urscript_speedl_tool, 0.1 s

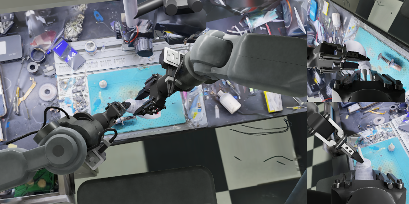R -44 1106 273, -57 80 -19, 6 26 96, 41. L -71 1082 266, 42 76 49, -61 64 -47, 23. Camera 1209, 0 97 25, 100 0 0

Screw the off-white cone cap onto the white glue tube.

speedl(in_tool([0.000, 0.000, 0.000, 0.00, 0.00, 0.00]), a=5) # right
rq_move(255) # right
speedl(in_tool([-0.001, -0.003, -0.003, -0.02, 0.52, -0.18]), a=5) # left
rq_move(186) # left
